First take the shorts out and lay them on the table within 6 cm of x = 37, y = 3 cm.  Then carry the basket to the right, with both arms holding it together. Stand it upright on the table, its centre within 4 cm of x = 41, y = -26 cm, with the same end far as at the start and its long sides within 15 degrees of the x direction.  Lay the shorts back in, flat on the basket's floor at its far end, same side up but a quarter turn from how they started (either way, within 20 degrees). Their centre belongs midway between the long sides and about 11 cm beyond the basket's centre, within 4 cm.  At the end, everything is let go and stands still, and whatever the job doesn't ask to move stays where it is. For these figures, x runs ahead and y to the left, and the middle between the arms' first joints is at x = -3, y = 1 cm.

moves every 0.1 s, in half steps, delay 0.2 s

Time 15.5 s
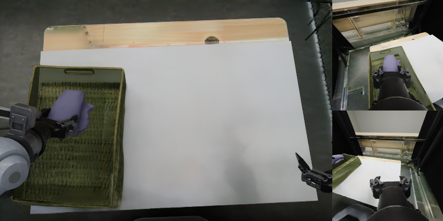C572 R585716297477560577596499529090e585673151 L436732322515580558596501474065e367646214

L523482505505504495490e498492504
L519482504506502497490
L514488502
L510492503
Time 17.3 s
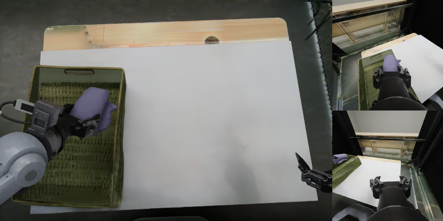C572 R585716297477560577596499529090e585673151 L453728323525579556591500459065e369654220

L572494499500520500490
L570494500500520500490e506486568
L568496500498520500490
L567498502498518500490
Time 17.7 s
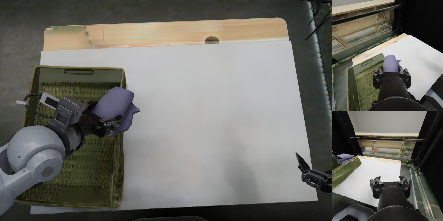C572 R585716297477560577596499529090e585673151 L468726323533578553585500447065e372657229

L563498505500518500490
L563500505500518500490
L561502505498520502490e521480572
L563510505498522502490e523482572
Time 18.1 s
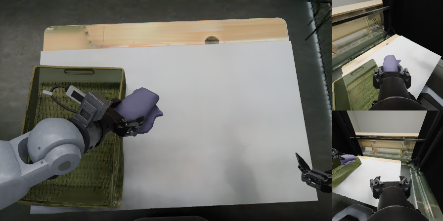C572 R585716297477560577596499529090e585673151 L480725322540578548577500437065e374656240

L559518507500522502490
L551536506500524502490
L543550505498524500490
L525564507498522500490e521486544
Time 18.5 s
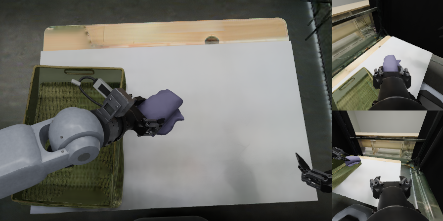C572 R585716297477560577596499529090e585673151 L496726322547578540564500423065e379654254

L513570509498520502490e519480544
L497576508500518504490
L495576509500516502490
L491578505498516502490
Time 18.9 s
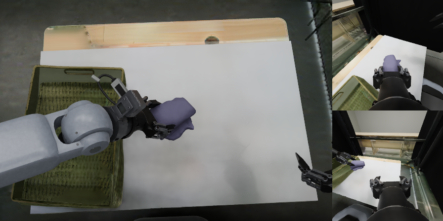C572 R585716297477560577596499529090e585673151 L502737321554578531550500413065e383653261

L493578505498516502490e521504526
L491574505498512502490e521504526
L489562507498510504490
L491550507498510504490
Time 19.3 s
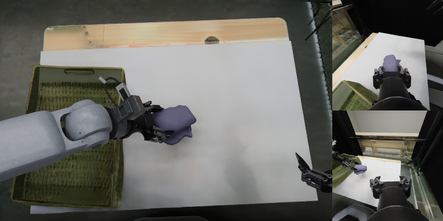C572 R585716297477560577596499529090e585673151 L503750321558578524539500408065e386654265

L493530509
L493526509500502500490
L495526507500504500490
L494528503
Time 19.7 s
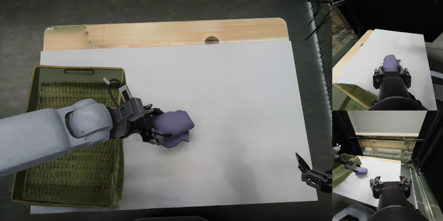C572 R585716297477560577596499529090e585673151 L503758322558579520533500405065e389655268

L492524503498502502490
L494520503500504502490
L495520505
L497520504498502500490
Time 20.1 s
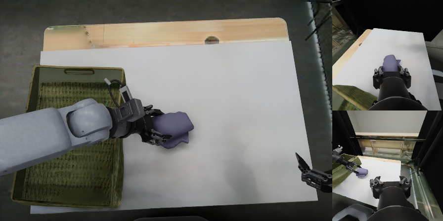C572 R585716297477560577596499529090e585673151 L502762321559579518530500405065e390656269

L496520502
L493518505
L494512503500500502526
L497508504500500502526
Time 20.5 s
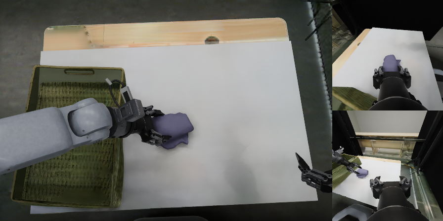C572 R585716297477560577596499529090e585673151 L502764322559579517528500404065e391657270

L497506504500500500523
L495506505500500500507
L493506505
L492506503
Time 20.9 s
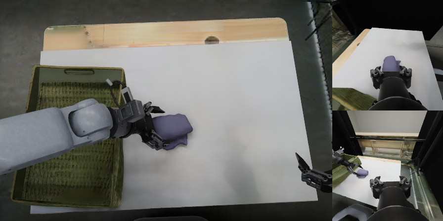C572 R585716297477560577596499529090e585673151 L503764322560578517527500404089e391657270

L494506503
L496504502
hold
hold
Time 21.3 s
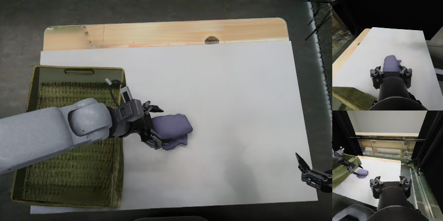C572 R585716297477560577596499529090e585673151 L502765322559579517528500404089e391657270

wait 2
R486504514496500500500 L496470497498494500500
R469506526492502503500 L490440497498488498500
R462500533494500503500 L496426497502490496500
R462500533494500503496e579488535 L499426492502490496500
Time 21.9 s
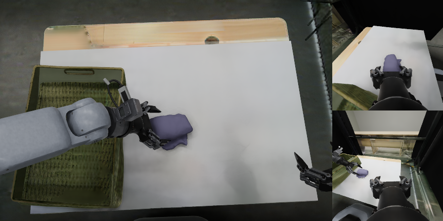C572 R583718298478562575596501528090e588673152 L500763322558579518531499405089e390656269

R462504533492502501500e636444546 L497422490500488496500
R458510521488498501500 L497424492500490496500
R456512519488498501500 L489426491500488496500
R459508529490500501500e600466581 L481426490500484496500
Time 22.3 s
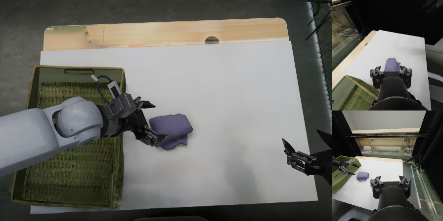C572 R577718305478565573597504526087e603672161 L498750322557579523539498408089e383651263

R459504527492498501500 L481432490500486496500
R457506529492498503495 L476436489499486494500
R451508532490502503495e562492601 L462438488499482494500
R467506524492500501500e552484584 L471454489500486496500
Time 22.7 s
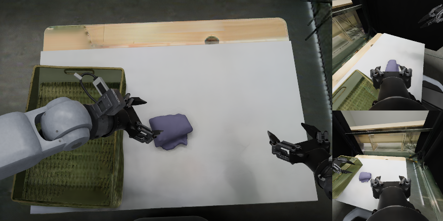C572 R569720311477570568597508525086e621666176 L493737321556578529549496413089e378646256

R460506523492500501500 L472464487500486496500
R451512530490502503500 L462466486500484496500e477468456
R436508534490502503500e520524614 L450470486500482496500e474466447
R439510531488502501500e512524615 L450476484500482496500
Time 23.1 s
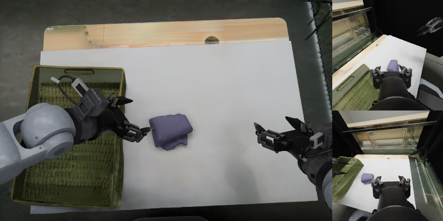C572 R561721316477574564597511522082e629667193 L485729320554576535560494420089e372641247

R435508526490502501494 L448484482498482496494
R435508526490502503494 L448490482498482496494
R428508521491502505494e470546588 L446494484498482496494
R434508520490504501500e466544585 L446500484498482496500
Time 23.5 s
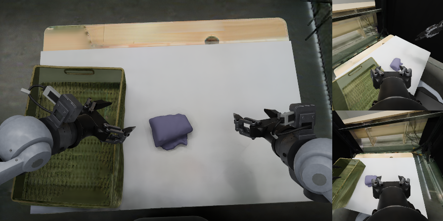C572 R548724321478578558597514519079e629676214 L473726318551575541570492429087e368636236

R429508512490504503500 L446504484498482496500
R427506511492502503500 L448504482498484496500
R430510504492504503500e456532570 L446504484498484496500
R430508502492504503500e462520573 L448506484498484496500
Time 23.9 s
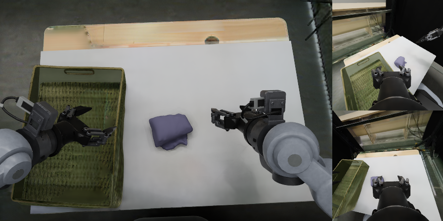C572 R535725324478582553597517514075e621686229 L460726317547575547579489439083e366632225

R434508500492502501500 L448506484498484496494
R427508495492502501500 L446506484498482496494
R429510492494504501495e453518560 L442506485498482496494
R430510488494504501495e459506561 L442508485498482498500
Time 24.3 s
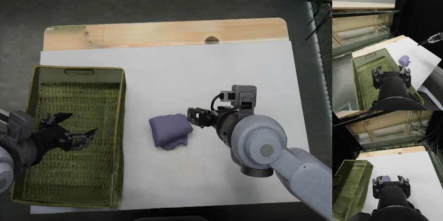C572 R523727324478584549598519511075e612692240 L450727315543575551584487448081e365628217

R436508487494504499500 L440508487498482498500
R430508484494504501500 L438510489498482496500
R430510486494504501500e450506550 L435510492498482496500
R432510486494504501500e461488563 L434510490498482498500
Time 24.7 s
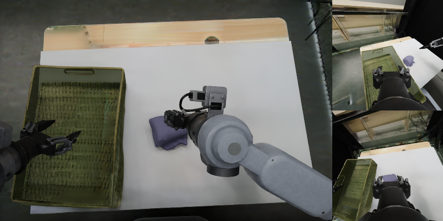C572 R508729322480586546598520506070e600696252 L438729312538574556590484460076e365624208

R436508489496504498500 L434508490498482498495
R434508486496504498500 L436510489498482498495e504474481
R434508488496502498500 L434510490498480498494e504472485
R434508490496502498500 L434510488498482498500
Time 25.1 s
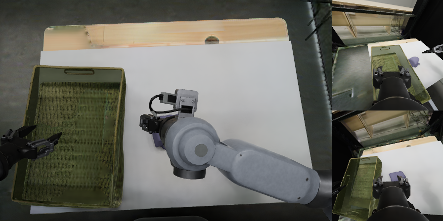C572 R494731319480588543598521501070e591694264 L425730310533574559594481472073e366620202

R463506494e477460557 L459506493498488498500
R470504498498502498495 L463504496498490500500
R465506496498502498495 L463504494498490498500
R457506491496502500500e464480535 L457504493500488498500
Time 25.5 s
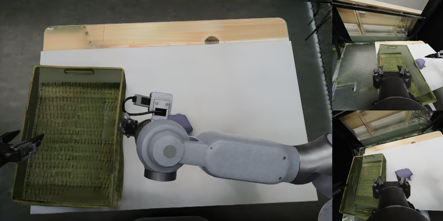C572 R483732316481589541598521499070e584687278 L415732309528574561596479482069e367617200

R479504496e484470534 L473504495500492500500
R482502500 L479504494498494500500
R480504498498502500500 L479502496498494500500
R477504497e481470530 L475502497500494500500
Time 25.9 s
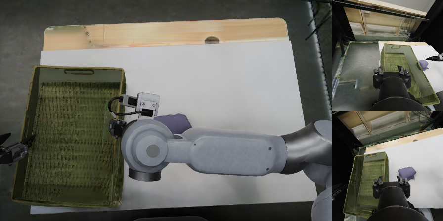C572 R477732315482590540598521497066e580683283 L410732308525574562597478487069e367616198

R486504498e488458538 L481502496
R488498503 L483502496500496500500
R488502497 L486502498498494500500
R488502497e487466526 L486502498
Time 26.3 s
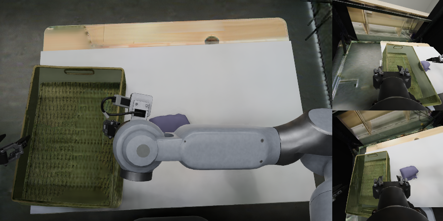C572 R473733315482590539598521496066e576678288 L406733307523574563597478490069e367615198

R490502497498502500500e488456534 L486500498500496500500
R491498505 L486500498
R494500501 L492500499
Re495488509 L494500499
